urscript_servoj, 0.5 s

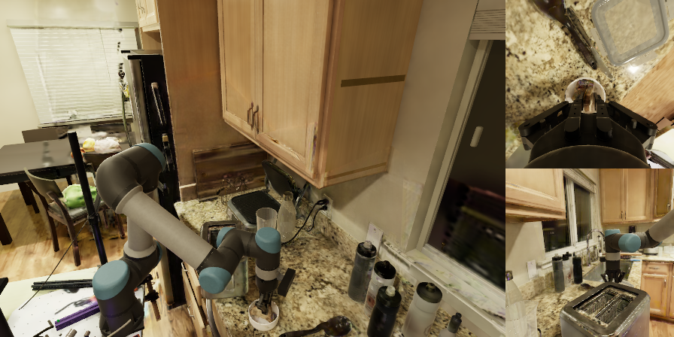R joints -225 -79 112 -123 -90 7, 455 -264 99, 0 0 -100, -79 -62 1, 20. Camera 127 -846 919, 39 82 -42, 90 -43 0
servoj([-3.9238, -1.3833, 1.9540, -2.1410, -1.5733, 0.1214])
rq_move(195)

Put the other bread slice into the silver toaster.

servoj([-3.9221, -1.3802, 1.9517, -2.1399, -1.5733, 0.1231])
rq_move(219)
